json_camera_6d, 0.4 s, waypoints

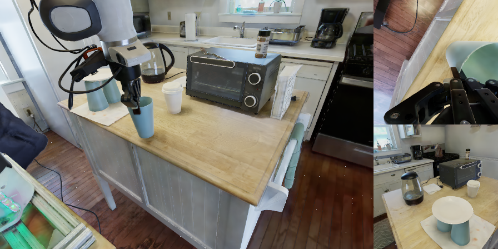R -156 -45 597, 5 77 64, 3 -64 77, 3. Camera 405, -3 -84 -53
{"arm": {"position": [-0.156, -0.045, 0.597], "rotation": [-0.998, 0.016, 0.054, 0.031, -0.640, 0.768], "gripper": 0.003}}

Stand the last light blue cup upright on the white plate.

{"arm": {"position": [-0.236, -0.194, 0.607], "rotation": [-0.994, 0.086, -0.071, -0.110, -0.631, 0.768], "gripper": 0.000}}
